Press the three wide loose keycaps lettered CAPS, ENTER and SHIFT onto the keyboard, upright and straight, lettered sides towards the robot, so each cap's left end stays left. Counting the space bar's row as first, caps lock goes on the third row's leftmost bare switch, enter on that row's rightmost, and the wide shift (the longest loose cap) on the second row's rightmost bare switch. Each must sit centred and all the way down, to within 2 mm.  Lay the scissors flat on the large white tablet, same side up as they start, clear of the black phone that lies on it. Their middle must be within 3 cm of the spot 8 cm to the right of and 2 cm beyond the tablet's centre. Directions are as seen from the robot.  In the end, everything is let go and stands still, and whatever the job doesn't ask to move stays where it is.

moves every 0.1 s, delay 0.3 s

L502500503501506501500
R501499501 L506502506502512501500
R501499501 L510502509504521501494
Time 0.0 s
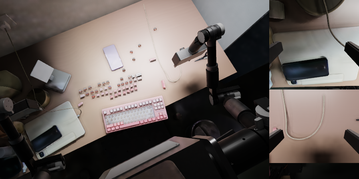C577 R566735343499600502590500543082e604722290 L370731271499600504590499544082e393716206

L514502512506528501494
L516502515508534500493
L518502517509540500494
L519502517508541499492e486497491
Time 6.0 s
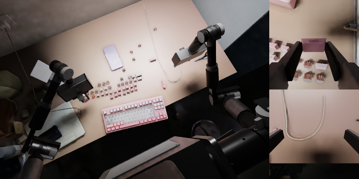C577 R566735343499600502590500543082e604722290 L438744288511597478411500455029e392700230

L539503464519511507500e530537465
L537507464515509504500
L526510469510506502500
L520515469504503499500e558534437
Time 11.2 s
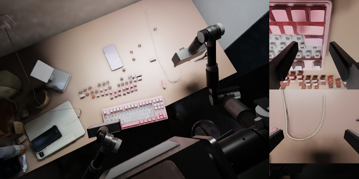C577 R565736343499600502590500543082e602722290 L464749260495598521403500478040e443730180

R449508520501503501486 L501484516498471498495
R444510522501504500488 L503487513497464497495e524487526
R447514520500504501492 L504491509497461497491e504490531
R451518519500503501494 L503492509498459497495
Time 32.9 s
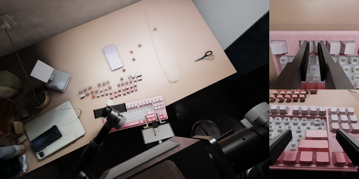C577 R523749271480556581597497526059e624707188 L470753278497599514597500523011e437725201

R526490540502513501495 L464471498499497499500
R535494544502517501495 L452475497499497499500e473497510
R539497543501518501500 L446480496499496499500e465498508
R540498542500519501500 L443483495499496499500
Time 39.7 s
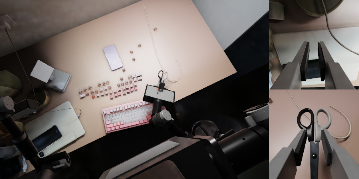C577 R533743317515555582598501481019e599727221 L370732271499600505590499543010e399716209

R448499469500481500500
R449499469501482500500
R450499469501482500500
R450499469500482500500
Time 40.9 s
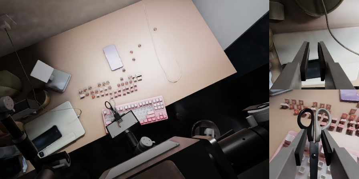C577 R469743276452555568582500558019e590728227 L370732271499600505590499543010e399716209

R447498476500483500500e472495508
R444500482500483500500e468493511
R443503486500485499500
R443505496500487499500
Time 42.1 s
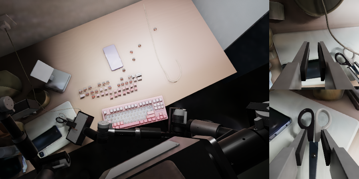C577 R405751263423556530537501593018e552717251 L370732271499600505590499543010e399716209

R498499502
hold
Re502502493
Re503504490
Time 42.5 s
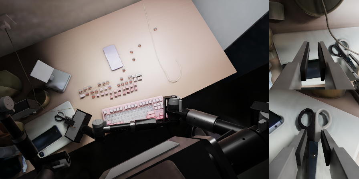C577 R402755266423556531537500593018e547713265 L370732271499600505590499543010e399716209

Re503504489
Re503504490
R500500500500500500514
R500500500500500500513
R500499500e503504490
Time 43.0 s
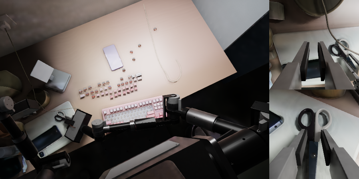C577 R402755266423556531537500593018e546712266 L370732271499600505590499543010e399716209

R500498500e503504489
R503492499e505505488
R505484498
R517483493
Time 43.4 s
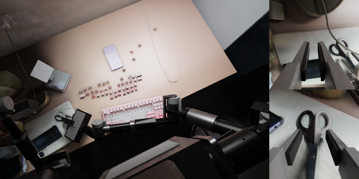C577 R402755266423556531537499593031e547713265 L370732271499600505590499543010e399716209

R528482490e526518481
R536484487e533522473
R542486483
R536489486
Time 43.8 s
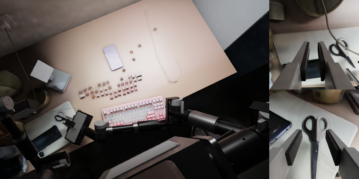C577 R407747263423556530536499593031e551716262 L370732271499600505590499543010e399716209

R529491490e525512479
R520493493e519509476
R514497495
R507498499
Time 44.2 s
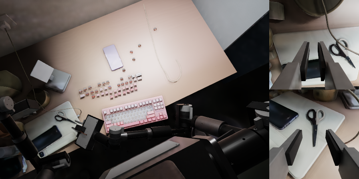C577 R423740256422555530536499593031e564724254 L370732271499600505590499543010e399716209

R502500501
hold
R500500502
hold
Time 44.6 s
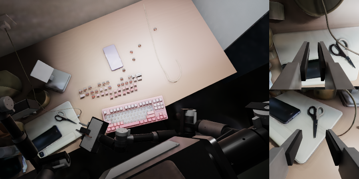C577 R427739254423556530536500593031e568726250 L370732271499600505590499543010e399716209

hold
hold
hold
hold
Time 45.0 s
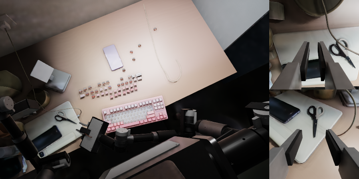C577 R427740255423556530536500593031e568726249 L370732271499600505590499543010e399716209

hold
hold
hold
hold
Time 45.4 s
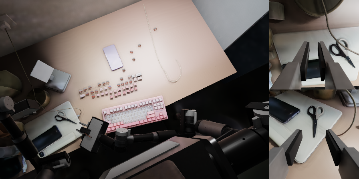C577 R427740255423556530536500593031e568726249 L370732271499600505590499543010e399716209

hold
hold
hold
hold
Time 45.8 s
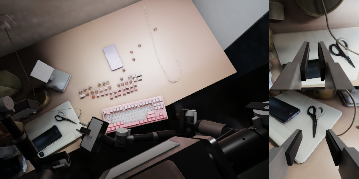C577 R427740255423556530536500593031e568726249 L370732271499600505590499543010e399716209

hold
hold
hold
hold
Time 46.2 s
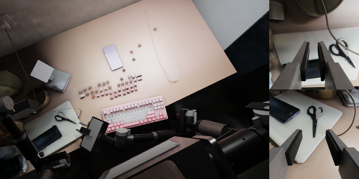C577 R427740255423556530536500593031e568726249 L370732271499600505590499543010e399716209

done
